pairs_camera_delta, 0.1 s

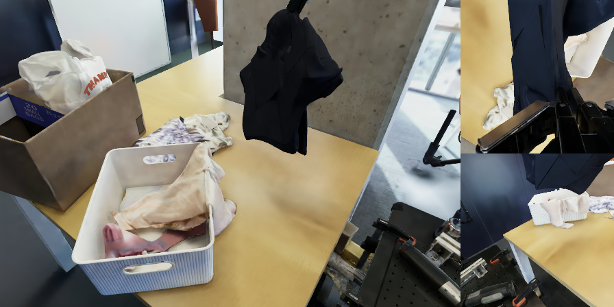R 126 -284 552, -42 71 56, -83 -5 -56, 9. Camera 689, 0 -78 -63

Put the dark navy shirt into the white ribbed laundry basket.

position x=-44 y=-10 z=-18 rotation rx=+0.9 ry=+0.5 rz=+3.6 grip=-9
